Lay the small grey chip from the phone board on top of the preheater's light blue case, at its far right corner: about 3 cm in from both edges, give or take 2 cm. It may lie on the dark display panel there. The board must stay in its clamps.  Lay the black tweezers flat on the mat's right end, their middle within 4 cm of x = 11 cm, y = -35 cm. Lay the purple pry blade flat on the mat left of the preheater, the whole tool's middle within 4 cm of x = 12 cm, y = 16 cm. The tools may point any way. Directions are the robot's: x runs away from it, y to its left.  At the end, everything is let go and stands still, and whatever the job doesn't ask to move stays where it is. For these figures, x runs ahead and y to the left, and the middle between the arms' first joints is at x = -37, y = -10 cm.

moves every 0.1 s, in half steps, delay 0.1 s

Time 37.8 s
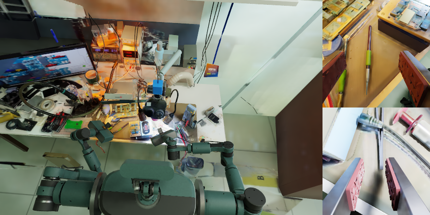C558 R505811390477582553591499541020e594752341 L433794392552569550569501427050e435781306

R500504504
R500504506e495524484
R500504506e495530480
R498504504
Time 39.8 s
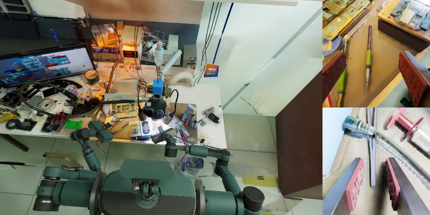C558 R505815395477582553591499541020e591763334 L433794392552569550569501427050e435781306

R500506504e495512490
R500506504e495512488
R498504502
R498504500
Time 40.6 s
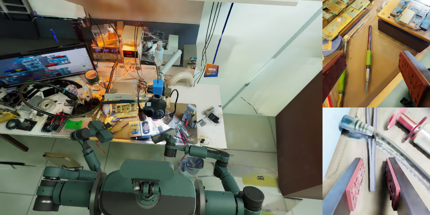C558 R505816396477581554591499541020e590764333 L433794392552569550569501427050e435781306

R500500500
hold
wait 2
R500500500500500500480
R500500500500500500480
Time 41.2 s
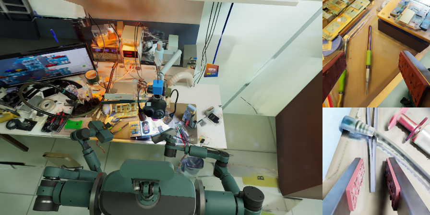C558 R504816396476581553591500541006e590764332 L433794392552569550569501427050e435781306

R500502500500500500494
hold
hold
hold
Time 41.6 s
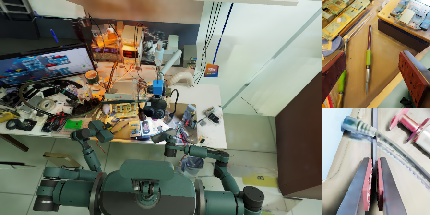C558 R504816396476581554591500541004e591764332 L433794392552569550569501427050e435781306

R504496492
R507490486
R511494481
R511498477
R511498475
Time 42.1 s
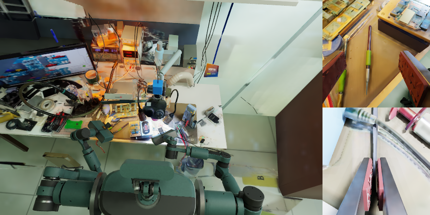C558 R506816392476581553591500541004e593766331 L433794392552569550569501427050e435781306

R511498475
R513498475
R509498483
R509498483
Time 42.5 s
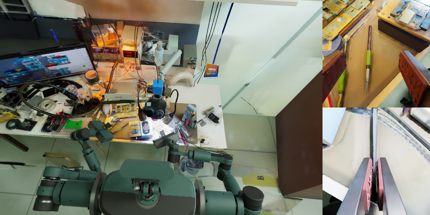C558 R509815387476581553591500541004e596767329 L433794392552569550569501427050e435781306

R511498477
R511498475
R511496475
R507498488
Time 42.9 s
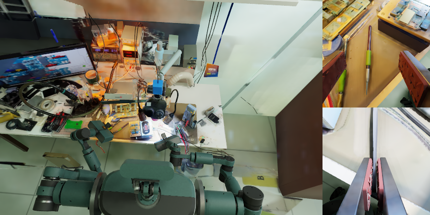C558 R511815382476581553591500541004e599769327 L433794392552569550569501427050e435781306

R509490483
R512478471
R509470479
R504464494
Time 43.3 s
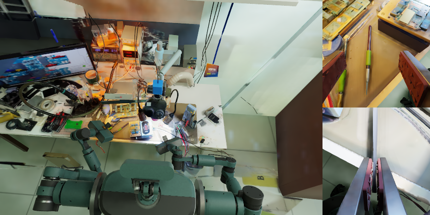C558 R513812377477582553591500541004e600769327 L433794392552569550569501427050e435781306

R500454500
R500448500
R500456500
R498468502
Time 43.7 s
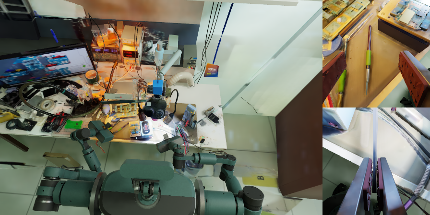C558 R513801377477581553591499541004e599767330 L433794392552569550569501427050e435781306

R498484502
R500494500
hold
hold
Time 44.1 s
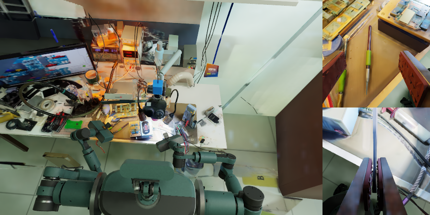C558 R513800377477581553591499541004e601767329 L433794392552569550569501427050e435781306

hold
R518504505498500502497e518506491
R571518516494502504497e562522466
R636530524492506504497e610532433
R688532527496508502497e641528406
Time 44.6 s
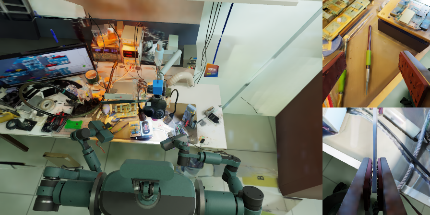C558 R529803380476583551592502540004e612769322 L433794392552569550569501427050e435781306

R706524520502508498497e644514391
R685510509506506494497e618498401
R620502501504504496497e574492432
R548500501e529494474
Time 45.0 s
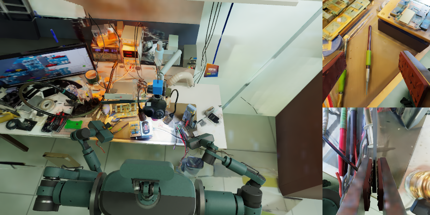C558 R565805383479582554593499536004e634771305 L433794392552569550569501427050e435781306

R508500502
R500498500
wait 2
R498512502500502500497
R498524504500504500497
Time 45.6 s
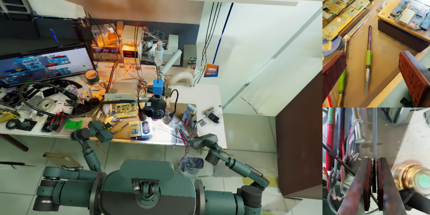C558 R565806383479582554593500536004e636771303 L433794392552569550569501427050e435781306

R498522504
R498520504502502498497
R498524504502504498497
R498528502
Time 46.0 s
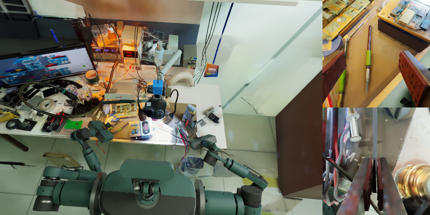C558 R565811384482582555594499534004e635772302 L433794392552569550569501427050e435781306

R500516502
R500514500
R500518500
R502514500
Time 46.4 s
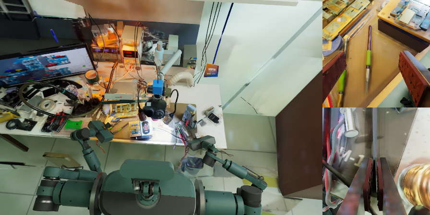C558 R565815384482582555594499533004e634774301 L433794392552569550569501427050e435781306

R500508500
R500504500500500500514
R500502500500500500511
hold
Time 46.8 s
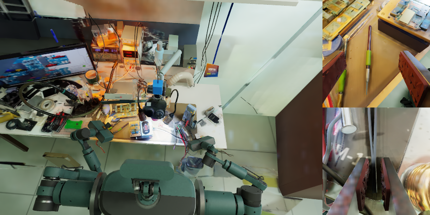C558 R565816384482581555594499533015e634774300 L433794392552569550569501427050e435781306

hold
hold
hold
R500486500
R500474500
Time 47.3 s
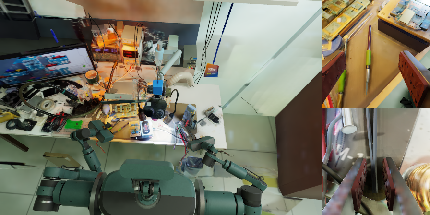C558 R565815384482582555594499534015e635774300 L433794392552569550569501427050e435781306

R500454494508500504500
R499436488514500507500
R499428478523500509509
R500428470529500510509
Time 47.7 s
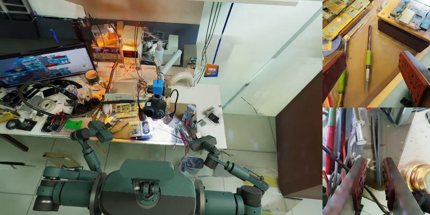C558 R564801380478572565594499533022e638773295 L433794392552569550569501427050e435781306

R502444468525500509530
R498458468518500505526
R499480484508500502512
R500496496
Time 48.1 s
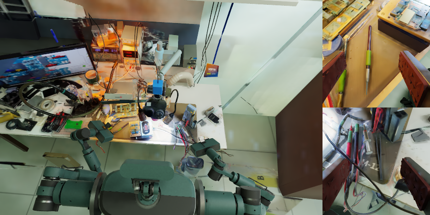C558 R564793376475564573594499533050e640774287 L433794392552569550569501427050e435781306

hold
hold
hold
hold
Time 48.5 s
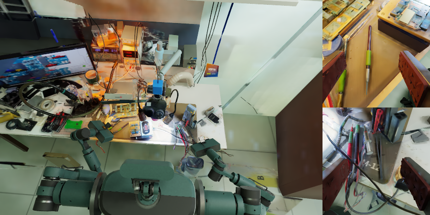C558 R564793376475564573594499533050e641774287 L433794392552569550569501427050e435781306

hold
hold
hold
hold
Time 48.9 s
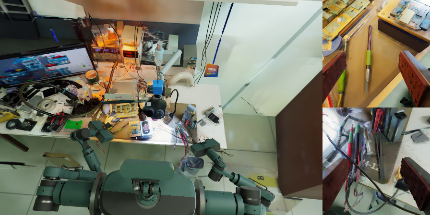C558 R564793376475564573594499533050e641774287 L433794392552569550569501427050e435781306

hold
hold
hold
hold
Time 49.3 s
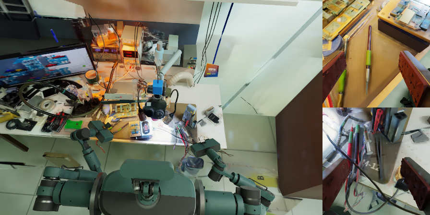C558 R564793376475564573594499533050e641774287 L433794392552569550569501427050e435781306

done
